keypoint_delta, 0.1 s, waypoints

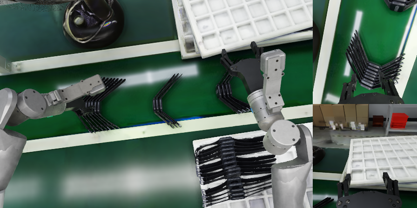R 171 644 299, -22 23 95, 97 -1 23, 72. L -268 743 197, 23 92 31, 42 20 -89, 49. Camera 863, -7 97 23, 100 8 0

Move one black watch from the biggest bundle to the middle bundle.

L513506518464508462491520464
